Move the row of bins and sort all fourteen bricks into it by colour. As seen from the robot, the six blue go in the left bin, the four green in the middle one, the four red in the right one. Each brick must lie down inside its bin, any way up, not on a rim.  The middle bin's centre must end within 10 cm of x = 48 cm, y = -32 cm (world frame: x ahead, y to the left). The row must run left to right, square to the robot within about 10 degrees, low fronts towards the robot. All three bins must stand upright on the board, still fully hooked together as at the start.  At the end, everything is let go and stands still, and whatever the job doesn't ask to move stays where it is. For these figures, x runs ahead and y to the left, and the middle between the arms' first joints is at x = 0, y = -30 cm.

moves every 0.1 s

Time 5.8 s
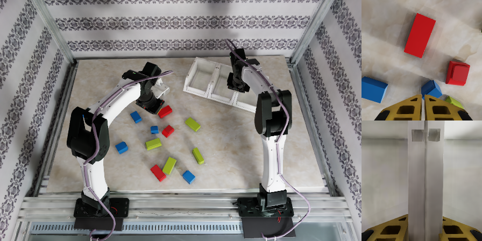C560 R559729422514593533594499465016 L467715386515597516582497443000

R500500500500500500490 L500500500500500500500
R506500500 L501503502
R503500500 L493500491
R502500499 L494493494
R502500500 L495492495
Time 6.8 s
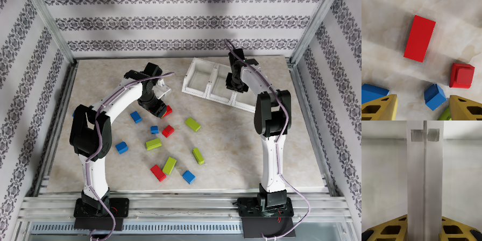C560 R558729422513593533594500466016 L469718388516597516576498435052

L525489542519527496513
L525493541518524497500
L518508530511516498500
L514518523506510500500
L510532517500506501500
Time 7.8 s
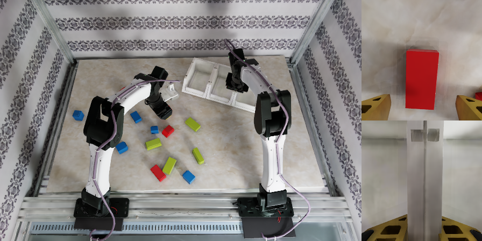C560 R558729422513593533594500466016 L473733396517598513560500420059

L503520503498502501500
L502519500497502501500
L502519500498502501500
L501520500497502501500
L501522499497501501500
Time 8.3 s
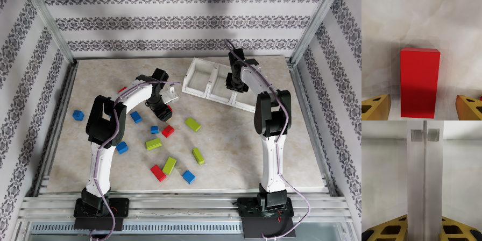C560 R558729422513593533594500466016 L473737395516598510560499420059

L501525499496501502500
L502515501498501500462
L503506503501501499463
L504496505503501498460
L505490507504501498469
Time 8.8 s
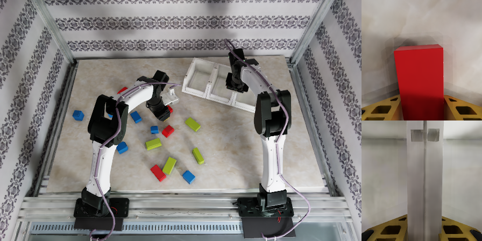C560 R558729422513593533594500466016 L473740395515599508560497420032

R498501499498499500490 L504476508507500497469
R495502498496499501490 L504463509509498496469
R487503497496497501490 L494443501511488495490
R479504497497495501490 L484428493512478494490
R466505494498493501490 L471425480510465495490
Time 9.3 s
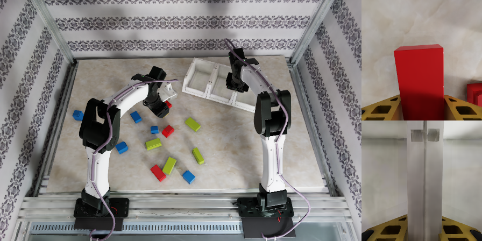C560 R558729422513594532594499465016 L472726393519597517567500426032

R456505492498490501490 L461431475507456496490
R443505490498487501490 L462452476503459497490
R435505488498486502490 L465471482500465499490
R435505488498486502490 L474489491499476501490
R438505489498486502490 L481498498499484502490
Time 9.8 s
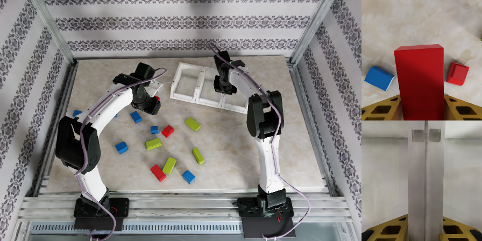C560 R544729419510594533597498475016 L464709384516595526588498453032

R439504490498486502490 L485499500500490503490
R437505490498486502490 L487497502501493503490
R436504489498486502490 L488497503502494503490
R436504489498486502490 L488496503502495502490
R443505489498487503490 L490496503502496502490
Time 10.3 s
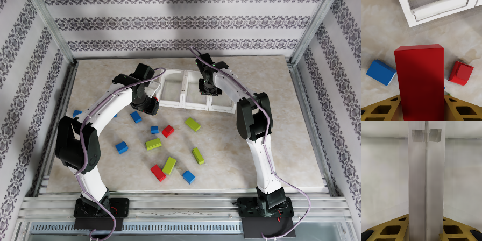C560 R526729417506594534599497489016 L461710384513596526591498459032

R450505490498489503490 L493496502502497501490
R460502490497491503490 L497496501
R466499492497492503490 L500497500
R472499492498493503490
R476499492498493503490
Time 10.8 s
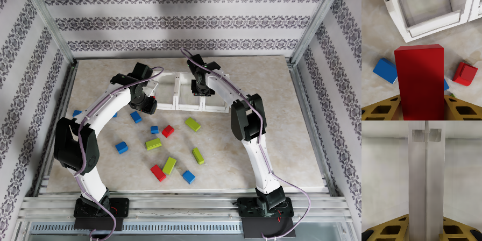C560 R519729416505594534600497493016 L460709384512595528592500462032

R477500493498494503490
R478499493498494503490
R478499493498494503490
R477499494499494503490
R480500494499494503490
R485500497499496503490
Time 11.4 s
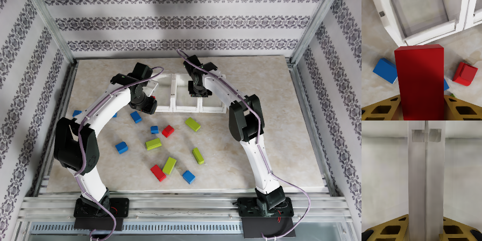C560 R515729414503594533600498498016 L460709384511595528592500462032

R493499500500498502490
R499499503
R501500503
R501499503
R501500502
R501500502
R500500502
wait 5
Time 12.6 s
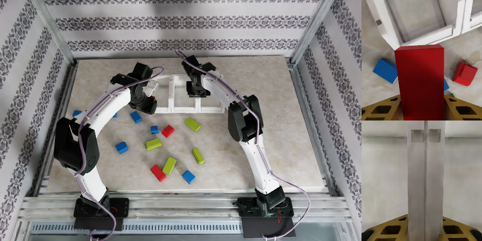C560 R513729414501595532600499499016 L460709384511595528592500462032

hold
hold
hold
R501499501500500500539
R501499500500500500539
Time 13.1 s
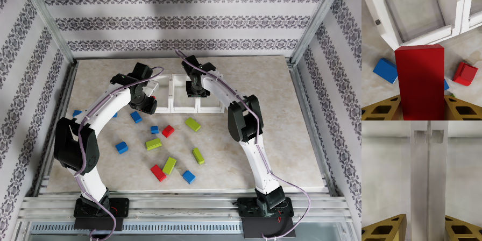C560 R512729414499595533600501500040 L460709384511595528592500462032

R502500500500500499527
R504500499
R504500498
R504500498
R503489499501501499500
R503477500503501501500
R502454496508500503500
R501432492512499506500
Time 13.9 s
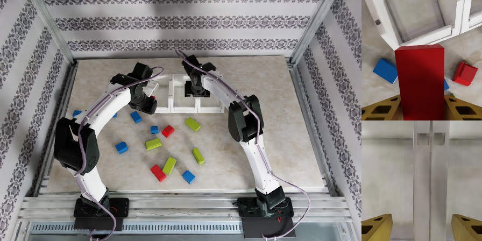C560 R512727413499594533600501500053 L460709384511595528592500462032

R500434472512497506500
R498445458511495507500
R495472437507491505500
R488493427504488505500
R485503422503486505500
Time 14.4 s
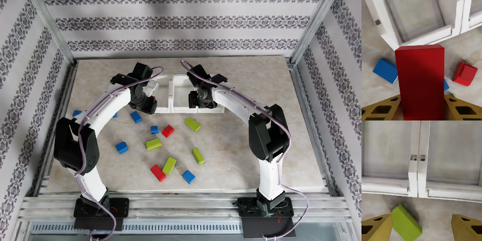C560 R515718389494593536600503508053 L460709384511595528592500462031

R485502423503485506500
R485498425504483507500 L507501505502504501490
R485497425503482508500 L514501509504508501490
R486499428502481508500 L535501521509518502490
R487501432501481507500 L555502531514527503490
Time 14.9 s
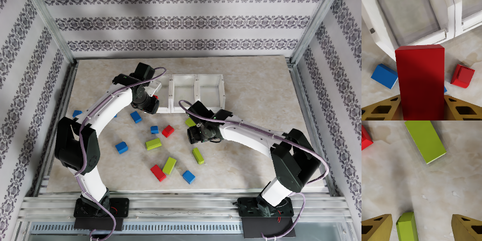C560 R514722358486594532596505528053 L462709385513595529590501457031

R489500450501485506500 L574503544519534504490
R491498465501489505500 L582502551523537505490
R492495484502494505500 L584499555527536506490
R493494493502497505500 L585497556529536506490
R494493498502498505500 L585496556530534506490
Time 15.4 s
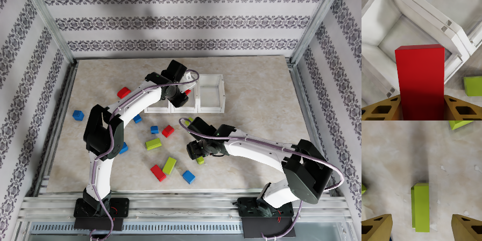C560 R512724344480594529591507541053 L497711402527586543560520422031

R494493498501498504500 L585497556531532507490
R495493498501498504500 L580498553530529507490
R495493498501498504500 L576498549528526507490
R495494498501499503500 L557499537523520506490
R497496498 L540500526518514505490
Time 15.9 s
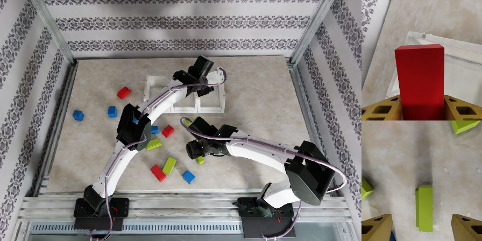C560 R511722344477593530590509542053 L526710419540572556532547418031

R498499498 L518503513510508505490
L510502510507504503490
L505504507504502503490
L504507505503501502490
L504508505
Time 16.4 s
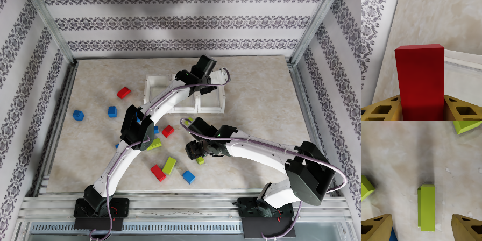C560 R511722344476592530590510543053 L529708421542569559525554420031

L503510504
L503509503
L503506503
L504499502
L504495502
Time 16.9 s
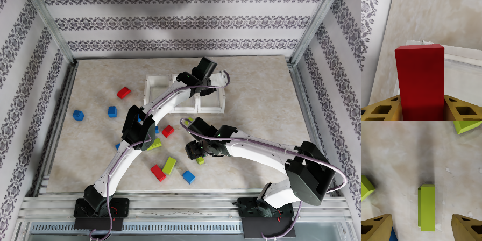C560 R511722344476592530590510543053 L529713422540570559523554419031

L503493501
L502495501
L500497501
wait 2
R497510503498500497500
R493520506496499494500
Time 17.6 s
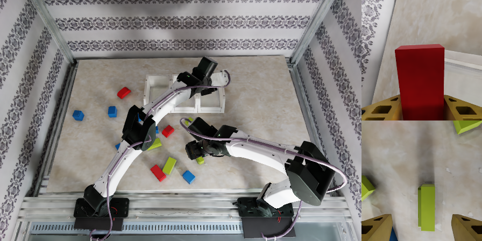C560 R511723344477593529590509542053 L530711422541568560524555420031

R495534505493499491500
R497542503491499488500
R499534501493499491500 L496507499500494505490
R499524502495499493500 L492515498500489511490
R501518500496499495500 L485526497499485515490
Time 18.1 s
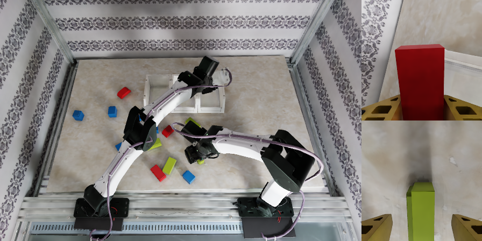C560 R512735343489597520591502542053 L530709424537566565526560424031

R504519498496499495500 L479542493496483518490
R505520497496499494500 L479552490494485517490
R506520496495499494500 L481551491494486515490
R506518496496499494500 L487543494496490510490
R505514497496499495500 L491535497497493506490
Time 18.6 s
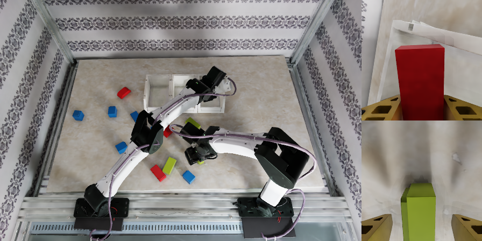C560 R513738342492598518591500542053 L528722422519571567526562426031

R504511498497499496500 L494528498497495504490
R504511498497499496500 L495527499497496503490
R504510498497499497500 L495527498497496503490
R504510498497499497500 L495522498497497502490
R503508498498499497500 L496513498498497501514
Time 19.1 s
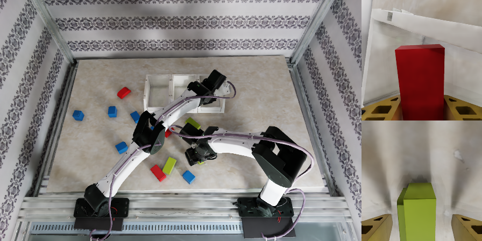C560 R513740342493598516591499542053 L527727422516573567526562426031

R502505499 L497510498498497501510
R502503500 L497498498500497500509
R502503500 L498486499501497498500
R501499500500499500460 L498460499504498495500
R499496501501500501460 L498432499508498492500
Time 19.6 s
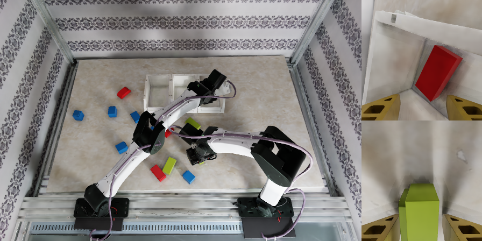C560 R512740342493598516590500543029 L527726422517572567527562427041

R499493501502500501464 L490409500509497489500
R500490502502500502477 L481392500510497486500
R501490502502500502477 L458412500505496488500
R501490502502500502477 L437445500498495490500
R497478505505500505490 L416483506491493492500
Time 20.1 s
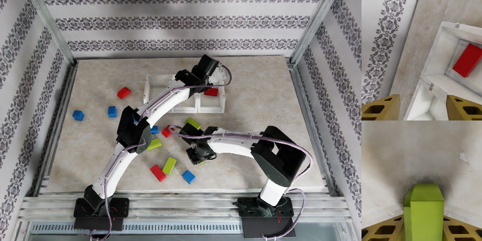C560 R512740342492598516590500543023 L517699421521566572535564431041

R493466510508499509490 L407506511486492493500
R488455527512496511490 L408515509484492492500
R485448543515492511490 L413513503484494490500
R483453567517487507490 L418506498485494488519
R482459581518481503490 L421501496486494486519
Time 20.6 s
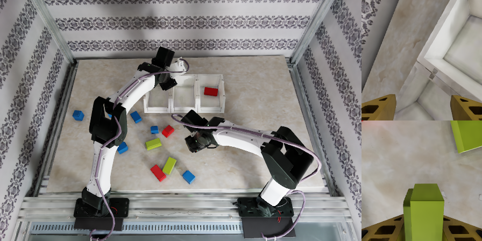C560 R508728356482594528587502550023 L477710428514579560549547427054

R482468588519476498490 L421500495487492485511
R482477588519472494490 L419505492485492485500
R481476588520469492490 L419510489484491484500
R479472590522467491490 L419513486483491483500
R480469592523467490490 L428520484483491483500
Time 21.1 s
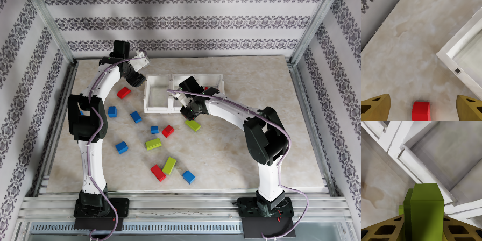C560 R502722392478589541567483573023 L440713433517583553569529433060

R482471590522466488490 L438527483482492483500
R485474583520468486490 L463534482483496486500
R487477575519470485490 L482540482483499488500
R492484552514476487490 L499533481486502491500
R496489532509481489490 L507521483489503492500
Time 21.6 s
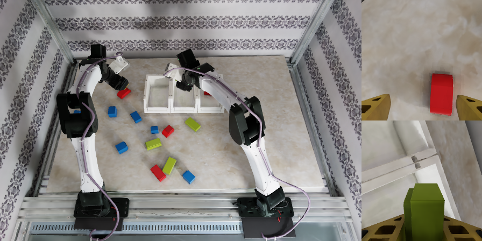C560 R496715425474580554535456583023 L423722432521587545577514438060

R500494513504488492490 L508509485492503494500
R500494505502493496490 L508505487494503495500
R501494501501496499490 L507506486493503495500
R501494502 L507507486493503495500
R500493503 L506507487494502496500
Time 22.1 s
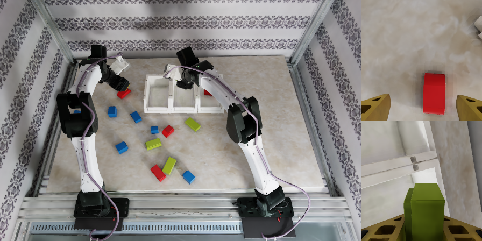C560 R496715426475581553525453585023 L425723430524587542576510436060

R501493503 L503506491496501497500
R501493503 L501505494497500498500
R501493503 L500504496
R500493502 L499504497
R498493502 L498503498
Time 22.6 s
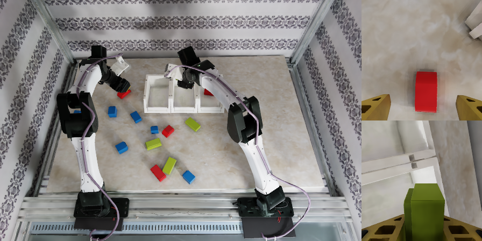C560 R496715426474581552525453585023 L426723429527588539575506435060

R498493501 L498503499
R498494501 L498503499
R499497500 L498503499
R499497500 L498503499
R499497500 L498503499
R499498500 L498503500
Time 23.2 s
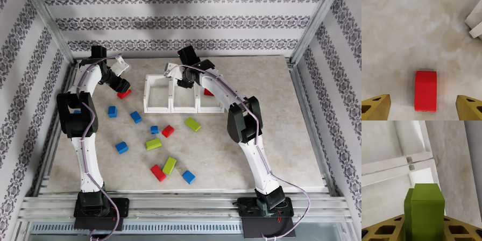C560 R496714427473581553525453585023 L426724428527588539576506435060

R499497500 L498502500
R499497500
R499498500
R499498500
R499498500
R500498500
R500498500
R500498500
R500498500
R498509502498501499490 L499512500498501501500
R497519503497501498490 L497524498495501501500
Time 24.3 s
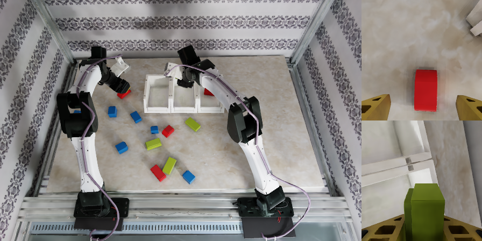C560 R496713427473580554526452584023 L426726428527589538576505435060

R497538503494501496490 L497535496493501501500
R501565499489501493490 L497538495492501501500
R504579494486501491490 L498528496495501501500
R506578491485501491490 L498518498497501501500
R507559491488501492490 L498509499
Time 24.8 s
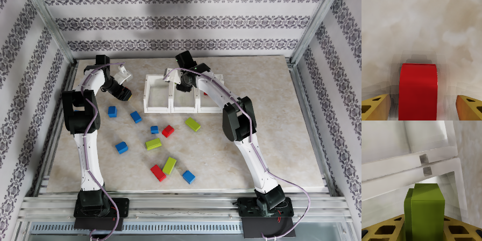C560 R495727428476584548524457587023 L426739425527592528576497435060

R506544492491501494490 L498506501500501501500
R505531494494501496490 L498509500499501501500
R505526495495501496490 L499512500
R505526494495501496490 L499515499498501501500
R504527494494501496490 L499519497497501501500
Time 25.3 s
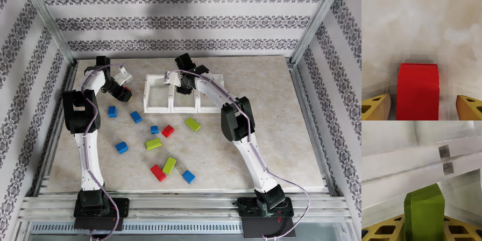C560 R496730428477586546523459588023 L425741425527592528576497435060

R505527494495501496514 L499512498498501501462
R504526494495501496510 L499505500499501501462
R504513495497501497509 L500498499500501501460
R503500497499501499500 L501491499500502501470
R502474496503501502500 L501492499500502501470
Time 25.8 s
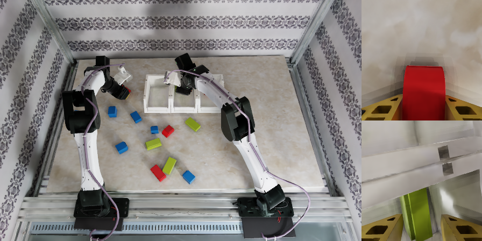C560 R495730428477586546523459588033 L425741426527592530576499435031

R500448495507502505500 L501492498500502501470
R500445478505506508500 L502480501503502501490
R498448463504510511500 L502468504506502501490
R498472436499514513500 L513438507513504503490
R497493419496517515500 L525409510521506504490
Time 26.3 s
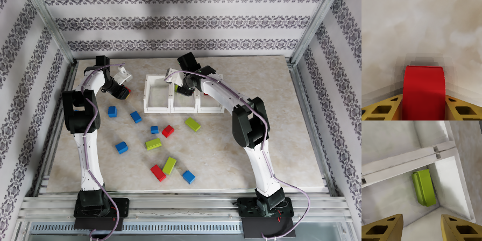C560 R497716413473583549534461585033 L425739426527591531576500435031

R498506410493520516500 L551391507526510506490
R499505413494522517500 L574385506531513507490
R500500418495523518527 L592409505529515506490
R502499419495523519527 L596438503525514506490
R504500418493521518515 L591460503521511505490
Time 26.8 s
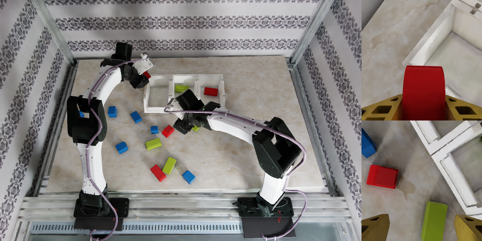C560 R496719372468584543556480581059 L456712426531582548560522423031

R505503417492520517500 L585467504519508504490
R507506416490517515500 L584462507521506502490
R508508415489516514500 L586460510522506500490
R508509419489513512500 L590458514523505497490
R508510423489510511500 L592460515523504496490
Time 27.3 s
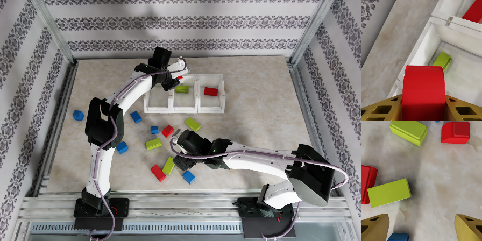C560 R496719335456583535565502576059 L492707423537575555546537419031

R509510445491509507500 L593466513521503495490
R511510464493509504500 L593470511520502494490
R510509487497509501500 L584487511516500495490
R512510498500508499500 L575504509512499497490
R511509502501505497500 L550511508508497498490
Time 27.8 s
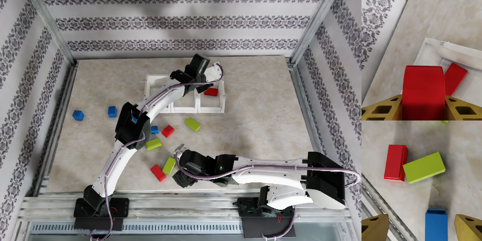C560 R496720322452582530568513572059 L525708424544566561539547421031

R510508503502504497500 L529512506505496500490
R509506503503503497500 L510499504504495500490
R509507503503503497500 L504482507506495498490
R508506502502502497500 L503473507506496496490
R505504501 L504472506506497496490
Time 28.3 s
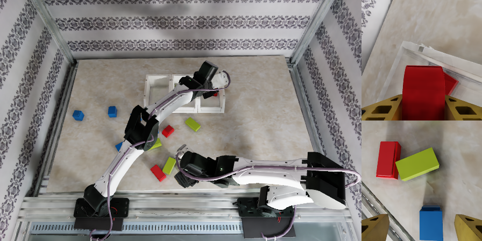C560 R498722322454583532570511570059 L532718423541568560538547421031

R502501501 L504472506506497496490
L504473505506497496490
L504478504505497497490
L503484502504498498490
R501501499 L502486502503499498490
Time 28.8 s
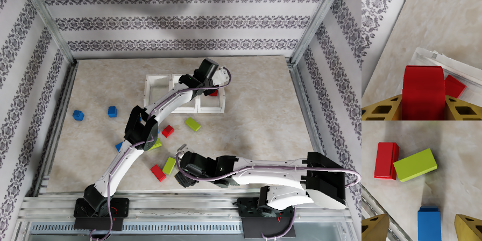C560 R498722323455583534571510570059 L531713425541565564541550424031

L502491501
L502492500
L502493500
L502495499
L502495499
L502496499
L502496499
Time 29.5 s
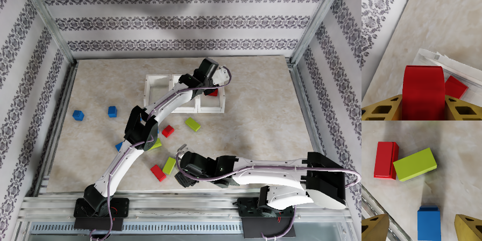C560 R498722323455583534571510570059 L532713426541564565542550424031

L502496499
L502496499
L501496499
L501496500
L500497500
L500497500
L500497500
L500497500
L500498500
R502513498499499496500 L500512499498500501490
R504526497497499491500 L501526498496500503490
